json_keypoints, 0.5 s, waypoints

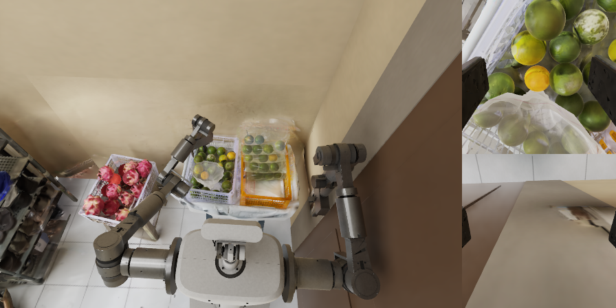R 417 -437 140, 4 -1 -100, 100 -3 4, 94. L 680 227 223, 9 8 -99, 56 -82 -1, 67. Camera -172 -4 1447, 57 3 -82, 6 -100 1
{"right": {"points": [412.2, -436.4, 260.0, 359.8, -435.7, 138.0, 473.6, -439.2, 142.2]}, "left": {"points": [668.6, 217.4, 342.0, 704.3, 191.5, 222.3, 655.4, 263.0, 223.6]}}

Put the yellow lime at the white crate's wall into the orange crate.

{"right": {"points": [412.3, -436.4, 260.0, 359.9, -435.7, 137.9, 473.8, -439.2, 142.3]}, "left": {"points": [671.5, 228.0, 204.6, 701.7, 197.7, 84.7, 653.5, 268.3, 85.2]}}
